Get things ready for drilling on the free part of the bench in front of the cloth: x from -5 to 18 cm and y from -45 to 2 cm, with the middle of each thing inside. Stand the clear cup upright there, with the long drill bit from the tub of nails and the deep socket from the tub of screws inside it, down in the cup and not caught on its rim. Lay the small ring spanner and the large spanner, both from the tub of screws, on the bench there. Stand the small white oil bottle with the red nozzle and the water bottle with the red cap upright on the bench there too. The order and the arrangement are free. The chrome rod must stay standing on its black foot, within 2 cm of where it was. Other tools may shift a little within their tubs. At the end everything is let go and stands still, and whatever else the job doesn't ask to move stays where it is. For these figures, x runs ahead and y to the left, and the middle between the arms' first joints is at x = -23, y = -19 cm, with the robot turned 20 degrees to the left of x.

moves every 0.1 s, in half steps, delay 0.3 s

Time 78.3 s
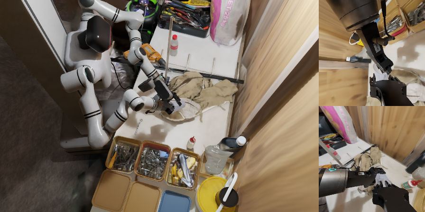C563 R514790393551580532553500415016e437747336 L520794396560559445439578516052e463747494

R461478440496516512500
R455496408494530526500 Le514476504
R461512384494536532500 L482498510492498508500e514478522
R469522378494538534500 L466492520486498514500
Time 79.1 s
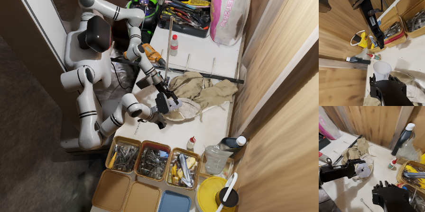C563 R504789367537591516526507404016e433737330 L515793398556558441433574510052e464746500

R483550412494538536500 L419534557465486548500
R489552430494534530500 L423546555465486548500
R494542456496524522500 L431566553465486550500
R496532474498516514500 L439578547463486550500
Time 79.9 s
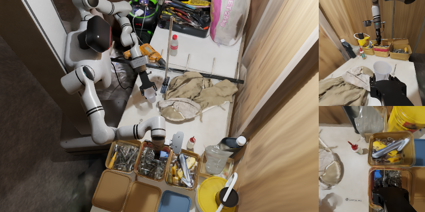C563 R497805334500600500477500403016e445732333 L485807417532551420405517473052e442761531

L494530498496500506500
L494530500
L496514498
L496506498
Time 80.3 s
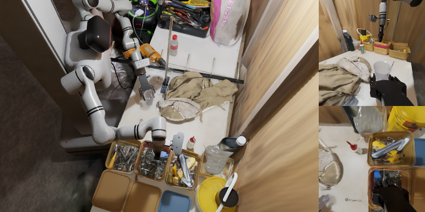C563 R497806334500600500477500403016e445732333 L483819420529547417405502468052e442759534

L496502500
L496504502
L494504502
L494504502
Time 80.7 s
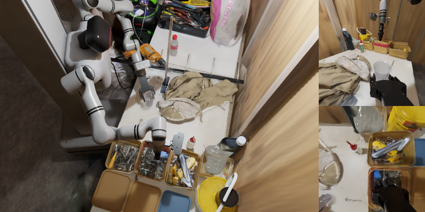C563 R497806334500600500477500403016e446732333 L483822420529547416405501468052e444758533

L498504502
hold
hold
hold
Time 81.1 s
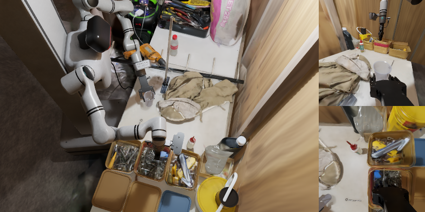C563 R497806334500600500477500403016e446732333 L483822420528547416405501468052e444758533

hold
R502512496
R504524490
R502530492
R500528496
R498518500
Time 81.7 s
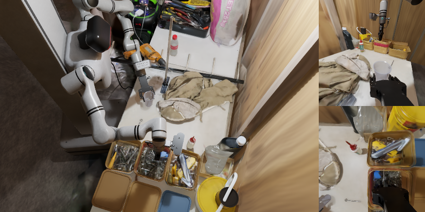C563 R497806334500600500478500403016e446733334 L482822420528547416405500468052e445758533

R496508500
hold
hold
hold
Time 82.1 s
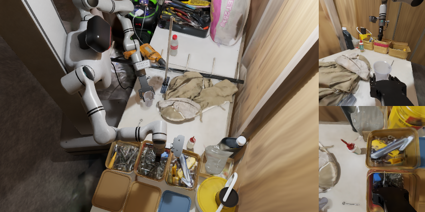C563 R497811333500600500478500403016e446735334 L482822420528547416405500468052e445758533

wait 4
R500500500500500500493
R500500500500500500493
R500500500500500500490
R500500500500500500492
R500500500500500500495
hold
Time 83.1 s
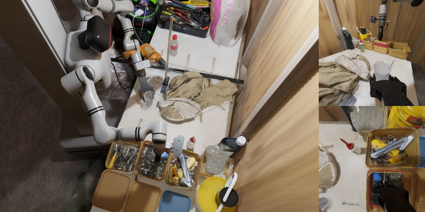C563 R497811333500600500478500403007e445735334 L482822420528547416405500468052e445758533

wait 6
R506478498
R512458498500498498498
R512434528506484490498
R505424558510472482498
